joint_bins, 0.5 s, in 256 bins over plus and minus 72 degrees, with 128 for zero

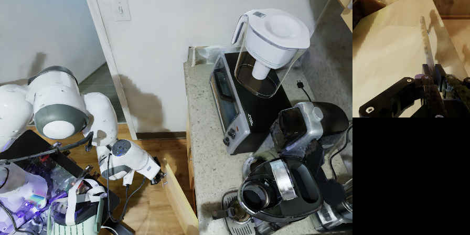R joints -32 51 -10 -134 -1 206 17, 383 -364 -188, 22 -31 -93, 81 58 0, 13. Camera 96 -637 937, 45 29 -84, 55 -84 0

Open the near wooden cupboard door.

120 124 129 118 120 130 125 0
